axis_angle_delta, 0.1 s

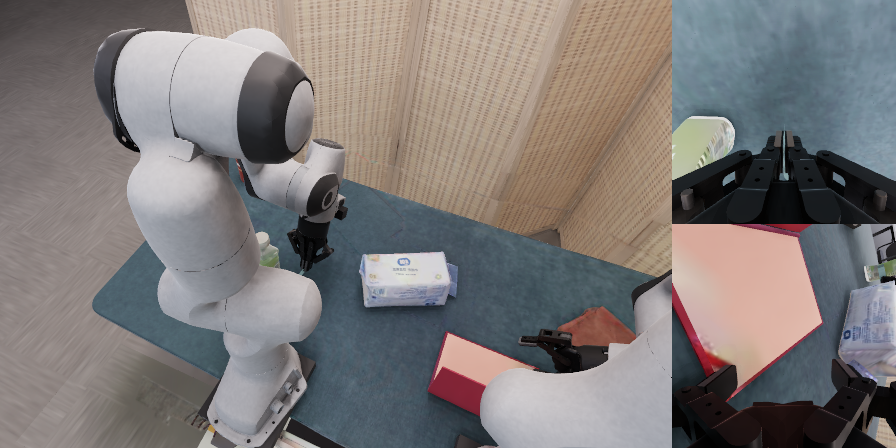R 273 -260 42, -3 80 -59, 29 58 77, 85. L 256 293 76, -34 4 -94, -10 -100 0, 2. Camera -196 -14 892, 57 28 -77, 44 -90 0

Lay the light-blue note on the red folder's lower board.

right position: 0.0 0.0 0.0; gripper: 8.5
left position: 0.1 -0.2 0.0; rotation: -0.66 0.63 -0.42 0.3; gripper: 0.0
